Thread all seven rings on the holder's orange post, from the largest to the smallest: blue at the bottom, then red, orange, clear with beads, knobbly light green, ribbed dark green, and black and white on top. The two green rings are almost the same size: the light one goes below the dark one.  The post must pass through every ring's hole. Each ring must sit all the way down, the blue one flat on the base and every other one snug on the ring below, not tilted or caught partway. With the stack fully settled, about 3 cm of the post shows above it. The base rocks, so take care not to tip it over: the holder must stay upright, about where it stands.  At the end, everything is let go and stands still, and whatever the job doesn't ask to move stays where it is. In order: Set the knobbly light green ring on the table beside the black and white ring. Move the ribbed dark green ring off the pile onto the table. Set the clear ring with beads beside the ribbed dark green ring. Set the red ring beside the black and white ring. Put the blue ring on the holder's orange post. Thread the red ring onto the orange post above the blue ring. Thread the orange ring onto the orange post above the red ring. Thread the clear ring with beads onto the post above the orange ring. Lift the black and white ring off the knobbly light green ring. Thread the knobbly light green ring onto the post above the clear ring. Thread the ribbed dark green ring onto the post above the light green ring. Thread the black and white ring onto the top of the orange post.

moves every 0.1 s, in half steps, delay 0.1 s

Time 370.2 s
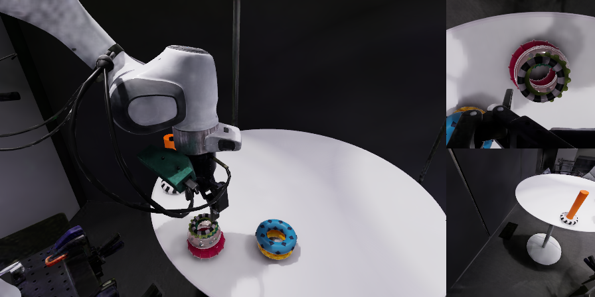C529 R485595349501600499430501571088e400457312

hold
hold
hold
hold
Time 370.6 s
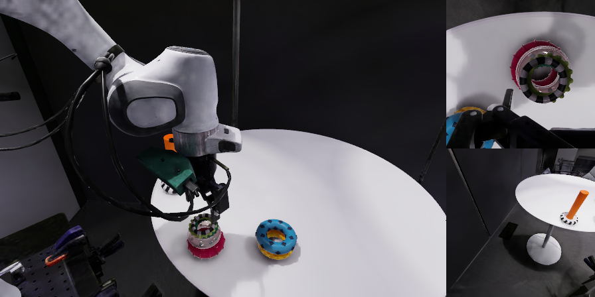C529 R485595349501600499430501571088e400457312

R494502500502500494500
R490504499507500487500
R486510497508500484500
R482514496509500480500
R486522497507500486500
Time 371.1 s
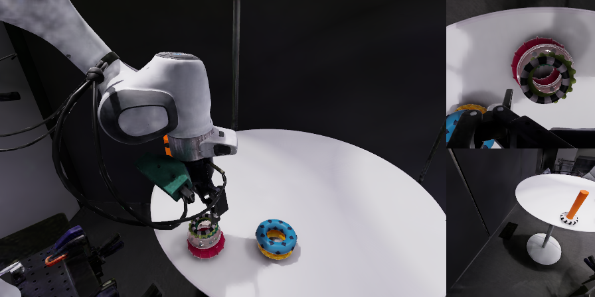C529 R485597349507600502430504571088e399457312

R490532499505500493500
R496536501
R502542505
R506540506
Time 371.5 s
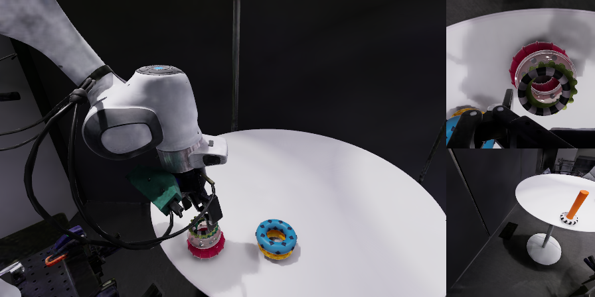C529 R484601347512599505431504572088e400457313

R505536510
R504526512
R505516515
R505508515
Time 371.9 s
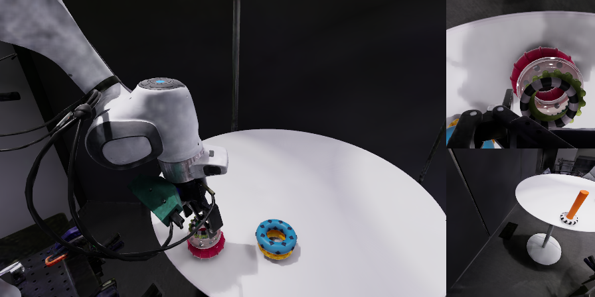C529 R484606347512599505431505572088e403458315

R507504515
R507502517
R507502517
R505502515
R505504510
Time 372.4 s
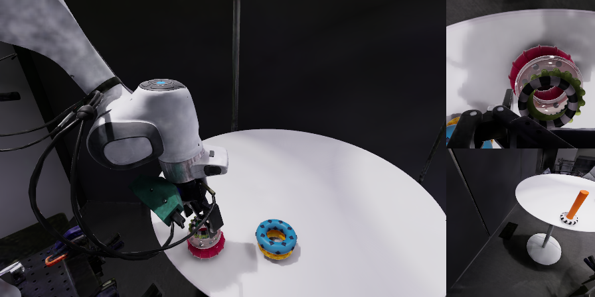C529 R484606348512599505430505571088e404458316

R502504505498500499460
R502502501500500500460
R500500500500500500460
R501498498500500500460
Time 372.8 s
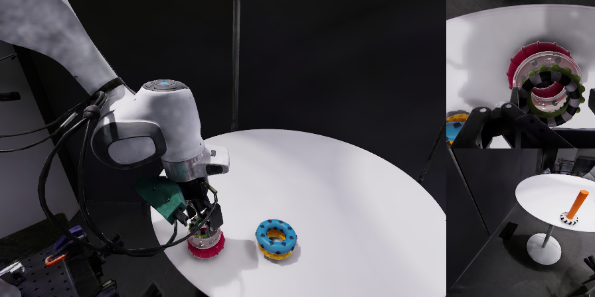C529 R485607349512599505430505571068e405459317

R499498497500500500460
R499498497500500500460
R499498497500500500460
hold
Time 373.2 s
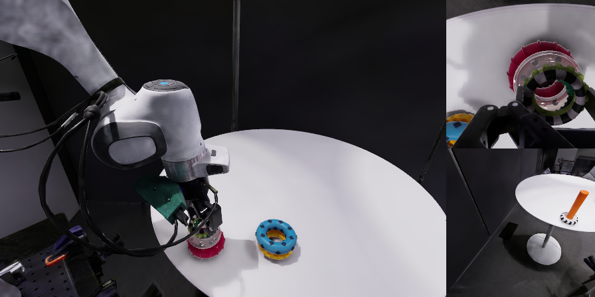C529 R485606349512599505430505571067e404459317

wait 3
R499486497
R499474497
R507460522499500504490
R514448545498500506490
R514454545497502508490
R516474561495502507490
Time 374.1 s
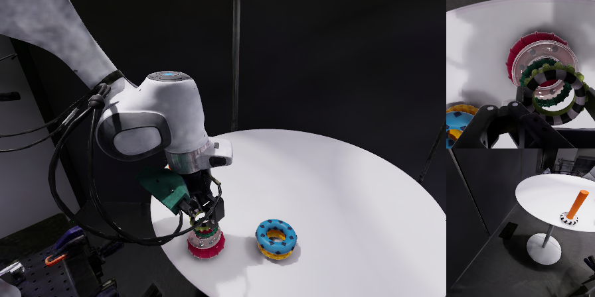C529 R487601353511599505429504571067e403458317

R519496573495502509490
R522510580492500510490
R525532583492500510490
R529550585492502512490
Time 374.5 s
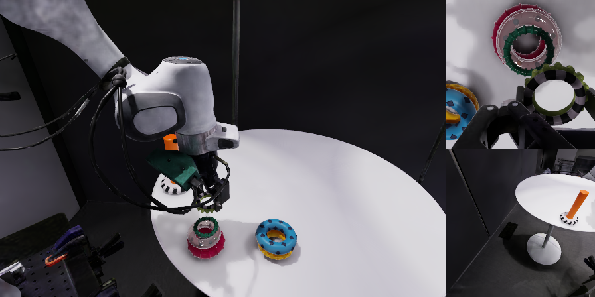C529 R489599364508600504429503570067e406460321

R529560580492502512490
R526570571494504511490
R523570559495504509490
R517566548495504509490
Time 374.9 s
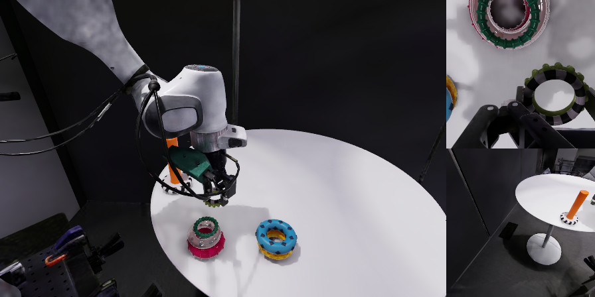C529 R492607374504600501429502570067e413465329

R514556539495502507490
R511544536497502508490
R508528526498504506490
R504524518501504504490
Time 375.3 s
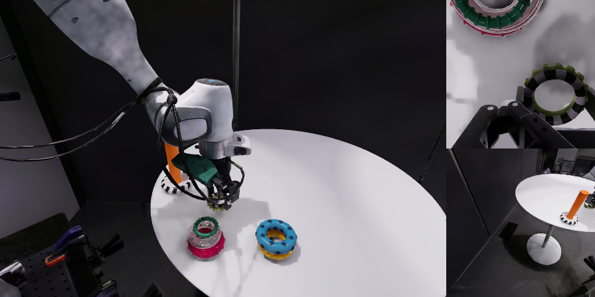C529 R494615378503600500428502570067e418470335

R500522513
R497522509
R499522510
R501522509
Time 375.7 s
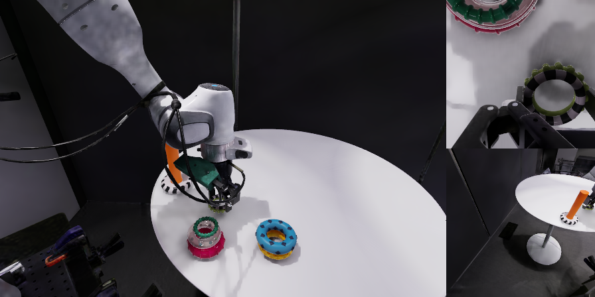C529 R494617378501600499429502570067e419472337

R503524510
R503520510
R503518510
R503514510502500501514
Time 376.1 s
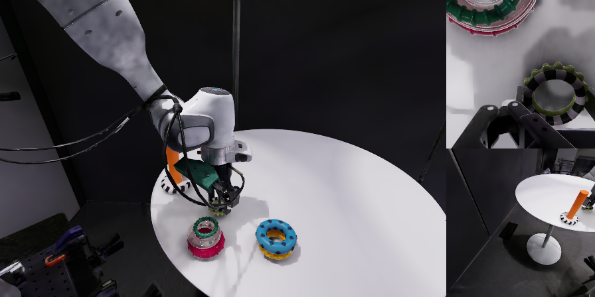C529 R494619378501600499429501571067e420473338

R506510508502500501514
R506506508502500501514
R506506508502500501508
R504506508
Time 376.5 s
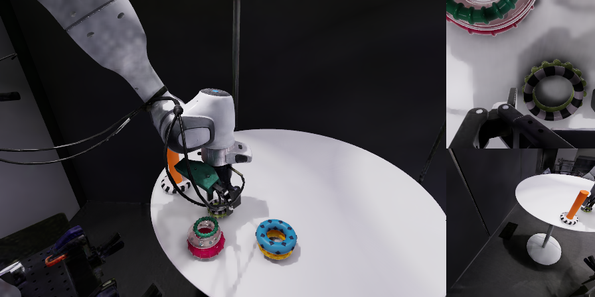C529 R494620378501600499429502571081e421474338

R502506507
R502506505
R503504503
hold
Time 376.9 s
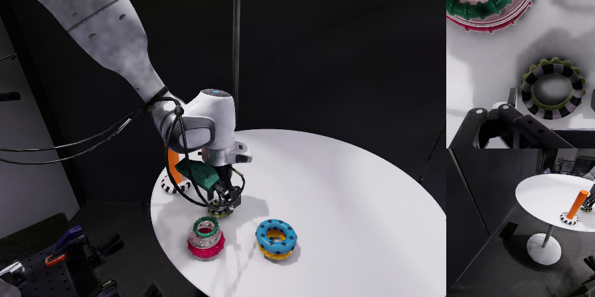C529 R494620379501600499429501571081e421474338

hold
hold
hold
hold
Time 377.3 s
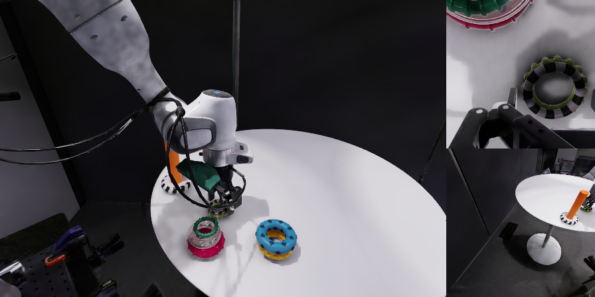C529 R495621379500600499429501571081e422474338

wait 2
R498482499
R498464499
R492438474
R483418447
R472414418
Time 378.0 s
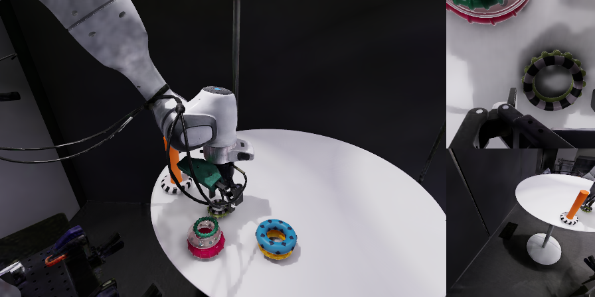C529 R496616379501600501429500571081e420472336

R462420399
R455432399
R450444397
R448452403
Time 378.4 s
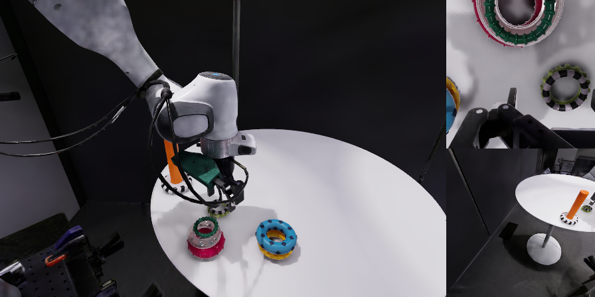C529 R495608369501600501430500571081e415466329

R449458410
R456466427
R459478437
R463488444
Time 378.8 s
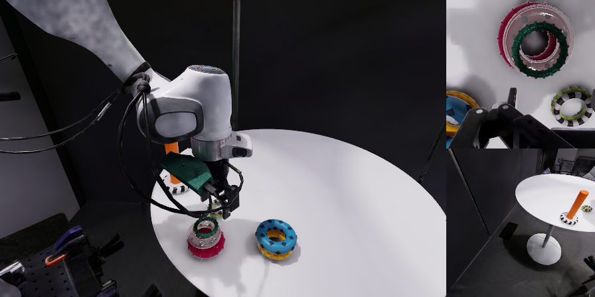C529 R491603358501600501430500571081e409462322

R465494449
R470496453
R474496459
R477496462
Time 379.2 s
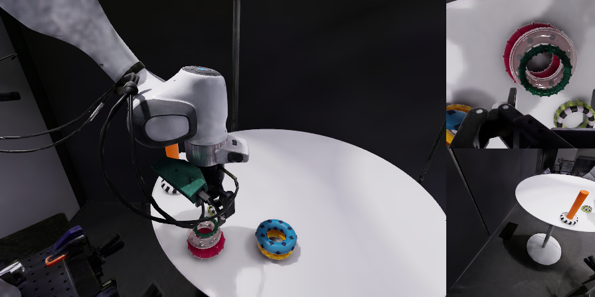C529 R488604353500600500430499571081e408460320

R479496465
R480496465
R482496466
R485494471
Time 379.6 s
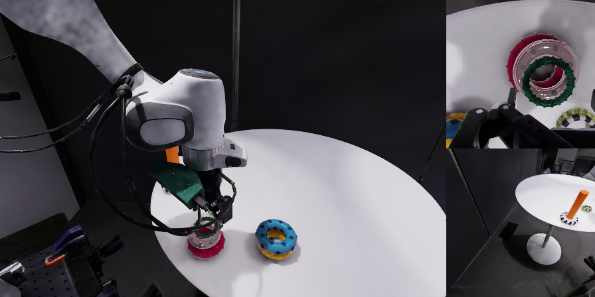C529 R487604351499600500430499571081e407460319

R487492476
R488492481
R489492483
R488492487
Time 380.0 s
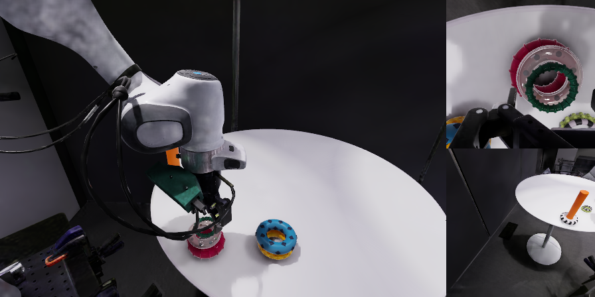C529 R487604349500600500429500571081e407460318

R490494492
R494496498
hold
R501502504
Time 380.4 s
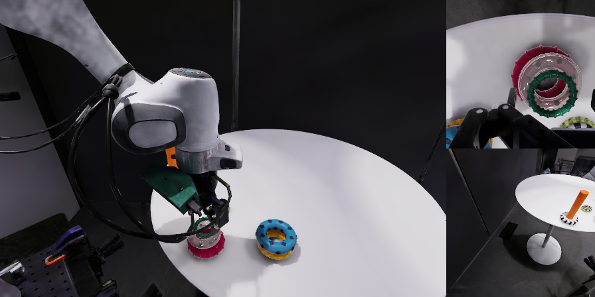C529 R485603347500600500429500570081e405459316

R502504505
R502504505
R503504503
R504504501
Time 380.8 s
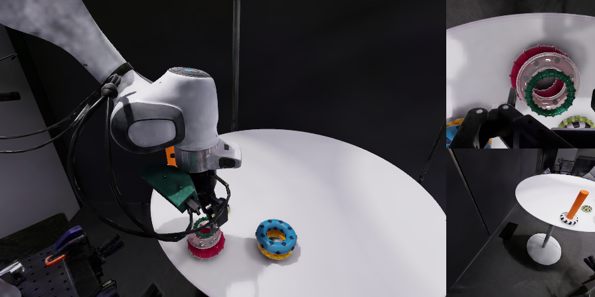C529 R485603348501600500429501571081e404459316

R504504499
R504504499
R504504499
R504504499
R504502501
hold
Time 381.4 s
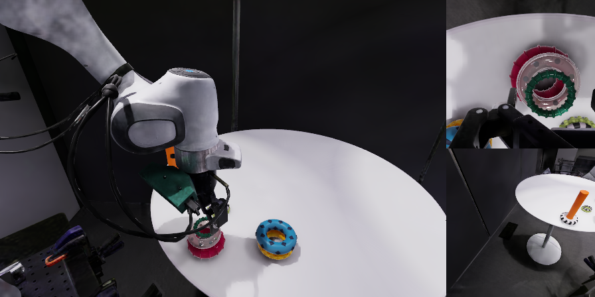C529 R485603347501600500429501571081e405459316

R504500501
R504498501
hold
hold
hold
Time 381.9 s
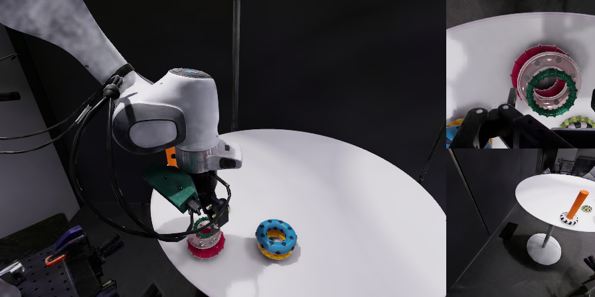C529 R486603348501600500429501571081e405459317

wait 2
R501502504501500498500
R504502508504500495500
R505506510505502491500
R504508512507502492500
R497516509506502494500
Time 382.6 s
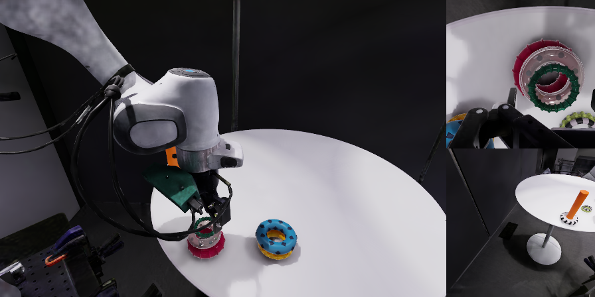C529 R487603348503600500429502571081e405459317

R491524507505502498500
R490526505
R490528505
R489524507
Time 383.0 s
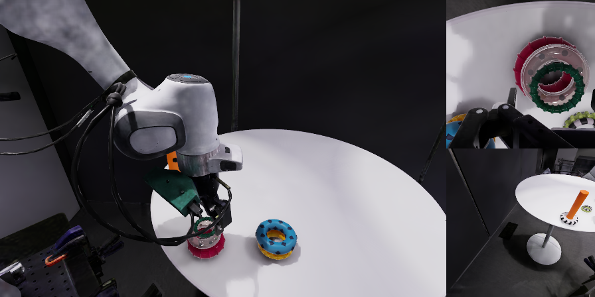C529 R488606349505600501430503572081e407460319

R491518507
R492512506
R492506506
R494502506
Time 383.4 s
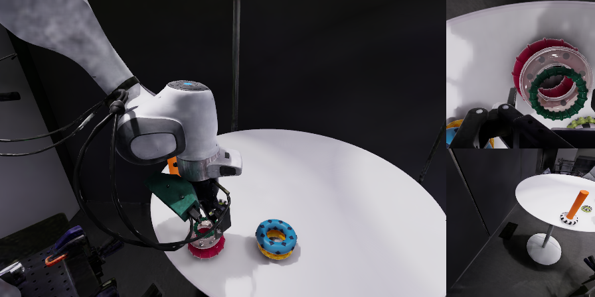C529 R488609349505600500430503572081e409461320

R494500506
R494500506
R492502504
R494502500
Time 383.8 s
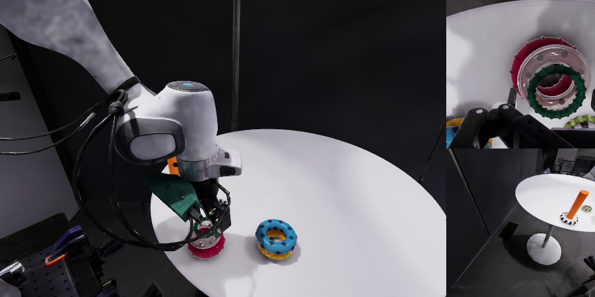C529 R487608350505600502430502571081e409461320

R495500496
R498500495501500498460
R499498496501500498460
R499498497500500500460
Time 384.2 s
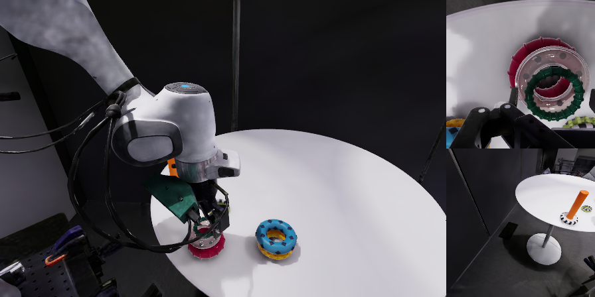C529 R487609349506600502430502571069e409461320

R498496499500500500460
R496498499500500500460
R496498499500500500460
R498498499500500500460
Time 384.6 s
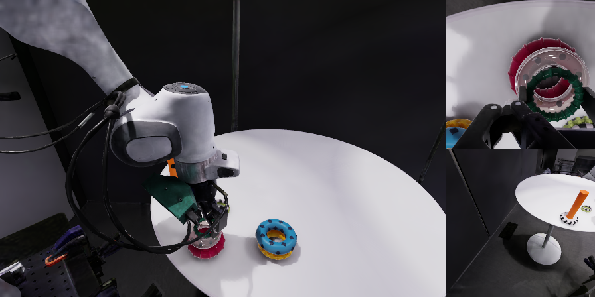C529 R487609349506600503430502571062e408461320

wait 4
R500486500
R500474500
R508462526
R514456550497500503490
R513462552
